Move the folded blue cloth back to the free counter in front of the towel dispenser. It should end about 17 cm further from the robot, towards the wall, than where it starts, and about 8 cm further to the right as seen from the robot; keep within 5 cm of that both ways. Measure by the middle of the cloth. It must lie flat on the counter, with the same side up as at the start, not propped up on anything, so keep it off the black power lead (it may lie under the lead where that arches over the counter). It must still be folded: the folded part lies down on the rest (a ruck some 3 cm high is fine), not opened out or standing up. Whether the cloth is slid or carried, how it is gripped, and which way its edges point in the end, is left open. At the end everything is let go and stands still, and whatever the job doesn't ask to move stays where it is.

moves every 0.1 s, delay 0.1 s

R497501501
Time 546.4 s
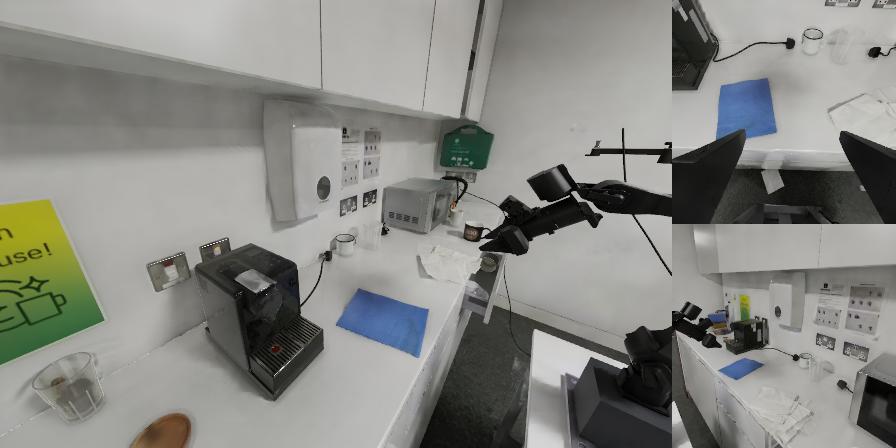C521 R601568393440564548562499578086

R490505505
R479511509
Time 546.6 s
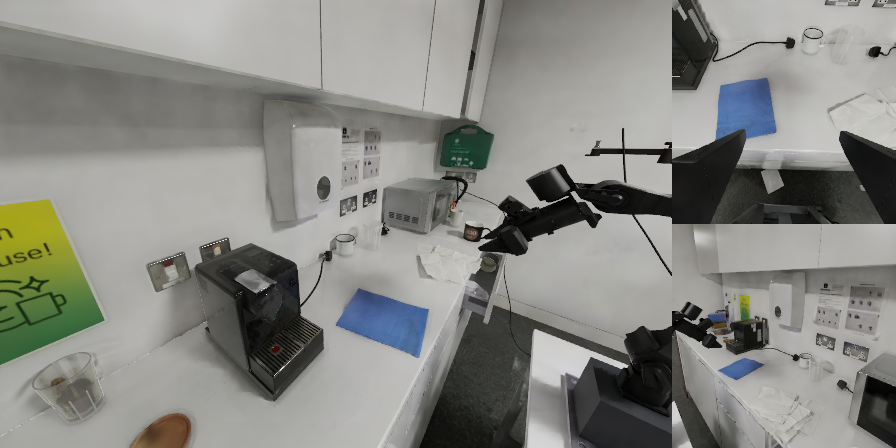C521 R601569393440564548562499578086

R469518512502500501500
R460525513
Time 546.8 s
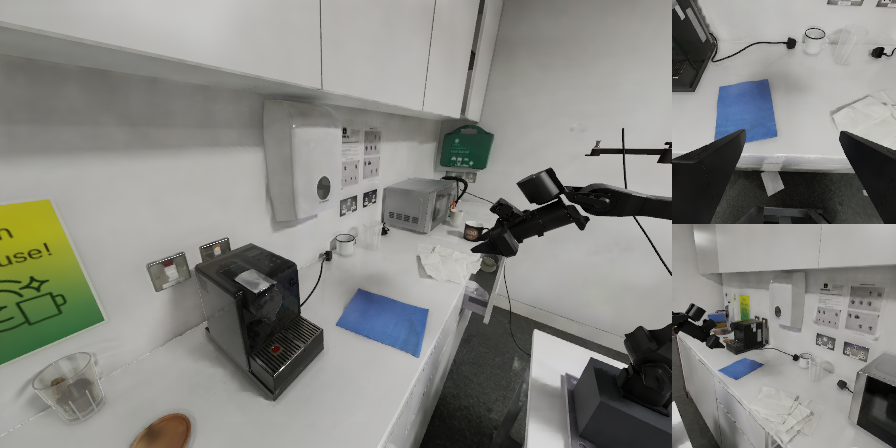C521 R594573396440564549562499578086

R454531512502500501500
R450536508502500502500
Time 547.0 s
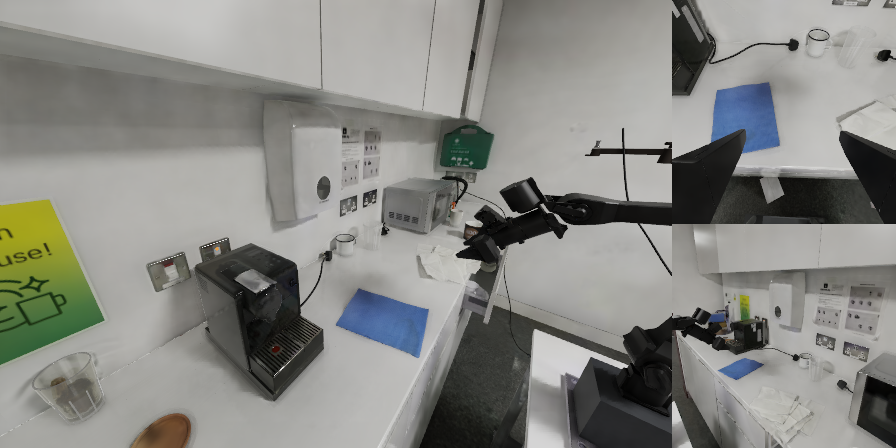C521 R585579398440563549562498578086

R448543505502501502500
R448547500502500503500
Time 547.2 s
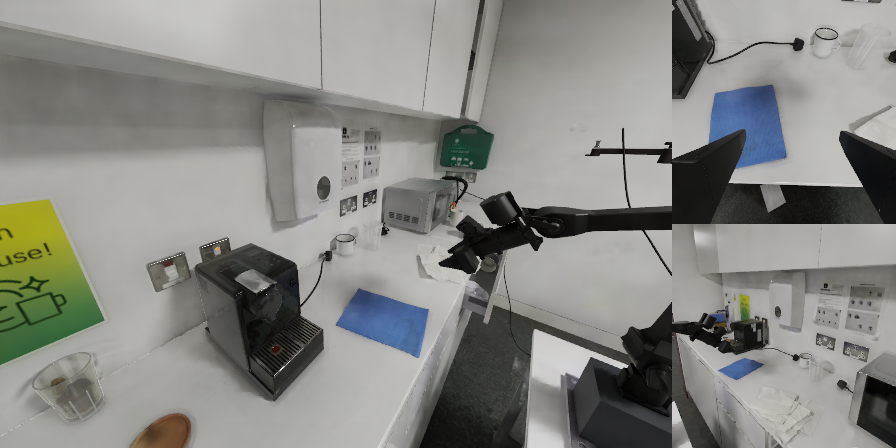C521 R575588399439561551562497578086

R450550495502500503500
R454552490503500503500
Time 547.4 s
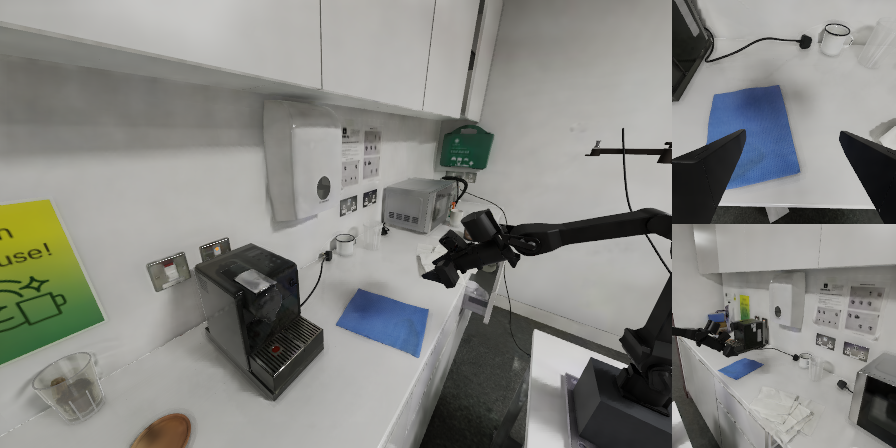C521 R567596399439560551562497578086

R460552486502501503500
R468551483502500503500
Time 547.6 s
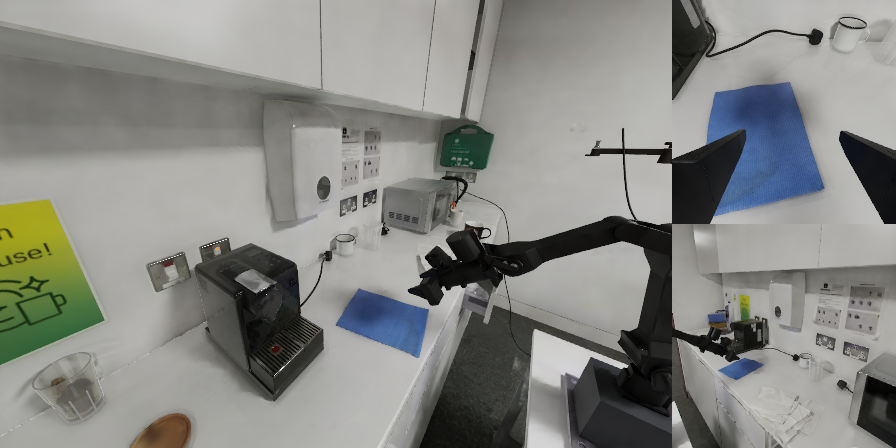C521 R557609396437557553563497578086

R474546481502500503500
R480540482501500503500
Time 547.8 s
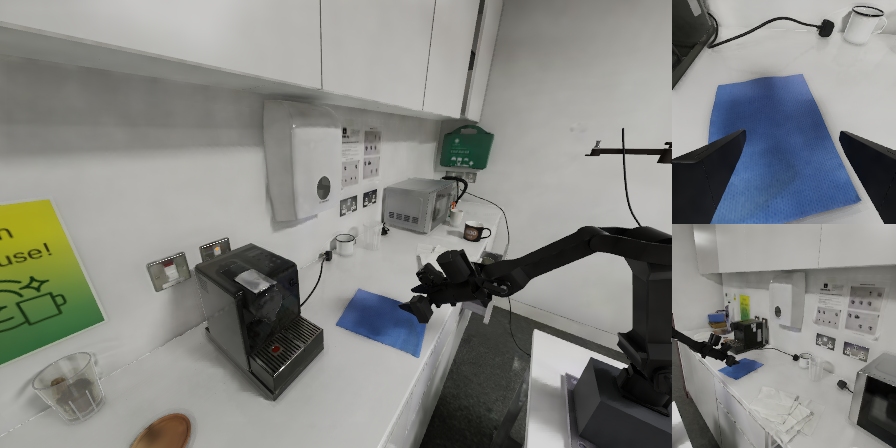C521 R552619392436555553563497578086

R485532484
R490525487501500502500
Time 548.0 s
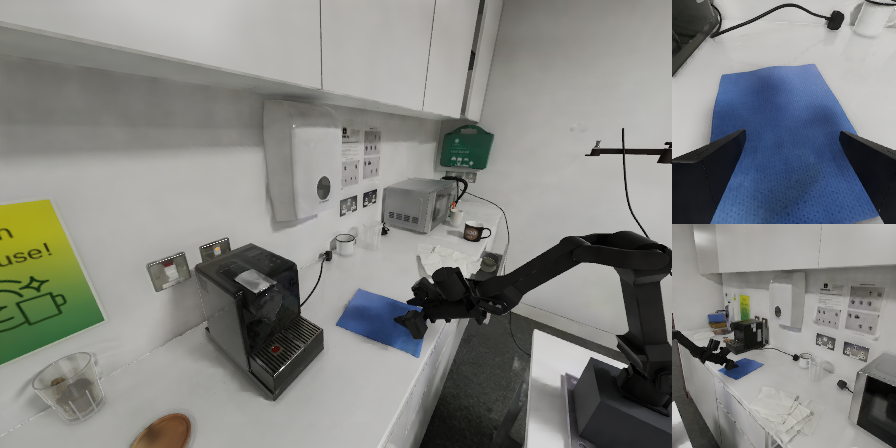C521 R549626388435554554563498578086

R495515492
R498505497
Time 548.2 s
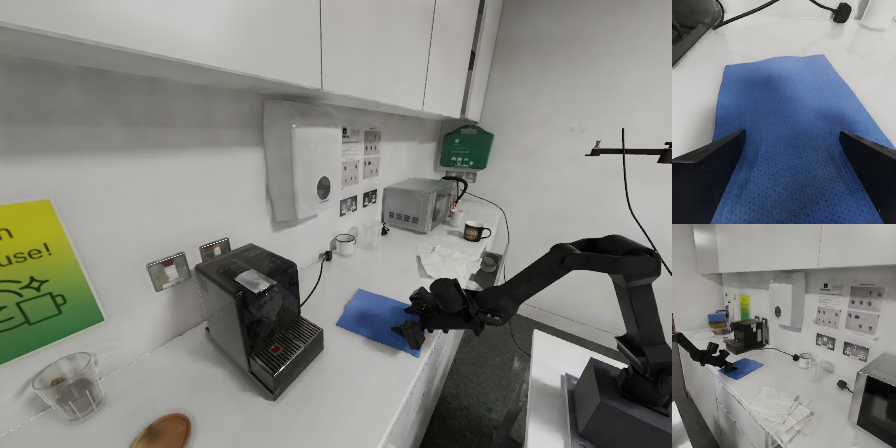C521 R548629387435554554563497578086

hold
hold
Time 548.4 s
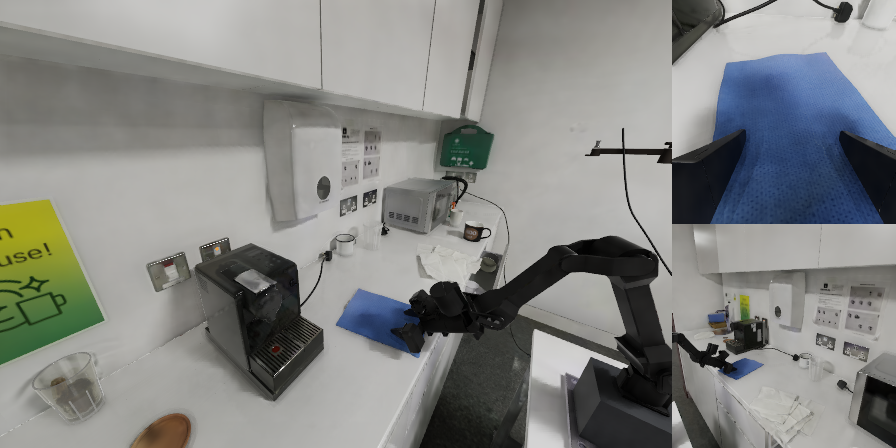C521 R547630386435553554563497578086

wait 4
R500501501
R500503500
R499504500
R500505500
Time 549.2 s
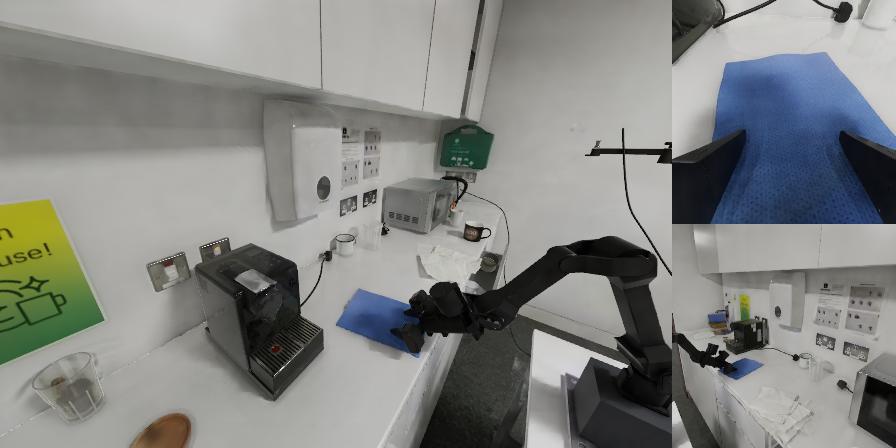C521 R547630386435553554563498578086

R500505500
R501505500
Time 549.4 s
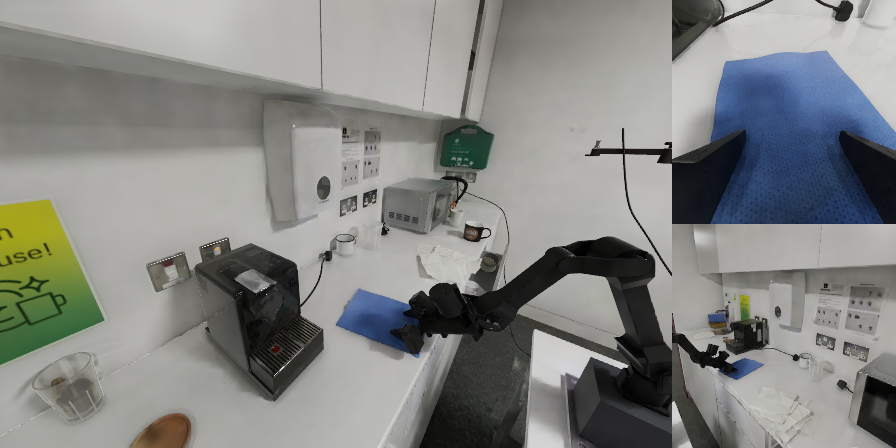C521 R547631387435553554563498578086

R501506500
R500505500
